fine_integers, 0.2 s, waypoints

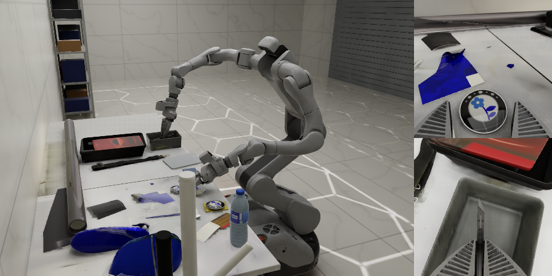R 504 -401 73, 30 9 -95, 29 -96 0, 9. L 564 193 22, 83 -27 -48, -31 -95 0, 89. Camera 976 1689 831, -32 -88 -34, -94 34 0
50420,-40071,7347,-30277,-4430,-4830,890,56398,19319,2207,25465,-3974,15017,8935

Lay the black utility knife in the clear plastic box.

50223,-40067,4667,-30289,-4473,-4730,605,56490,19144,1780,25422,-4001,14991,8920
